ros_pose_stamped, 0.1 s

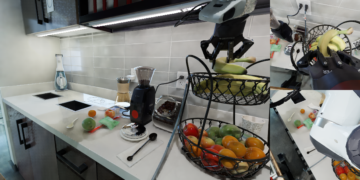R 558 -477 375, 56 4 -83, 13 -99 4, 35. Camera 2 -464 381, 84 50 -22, 51 -86 3
pose: {position: {x: 0.5583, y: -0.4769, z: 0.3748}, orientation: {x: -0.954, y: -0.067, z: -0.292, w: 0.002}}
gripper: {position: 0.0354}

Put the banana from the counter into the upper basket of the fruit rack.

pose: {position: {x: 0.5673, y: -0.4793, z: 0.3632}, orientation: {x: -0.954, y: -0.067, z: -0.291, w: 0.000}}
gripper: {position: 0.0352}
